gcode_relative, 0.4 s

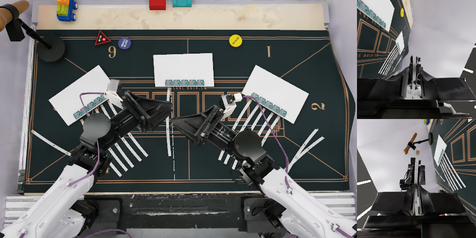R 278 13 223, 60 79 -13, -26 4 -96, 8. L 317 45 212, 62 -75 -24, 32 -4 95, 30. Camera 209 17 813, 12 -1 -99, -1 -100 1

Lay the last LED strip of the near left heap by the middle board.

T1 G91 G1 X7.2 Y-1.1 Z-14.5 A-4.8 B-0.6 C-1.6 S1.0
T2 G91 G1 X-11.7 Y36.6 Z-1.4 A3.7 B-1.3 C3.6 S29.6
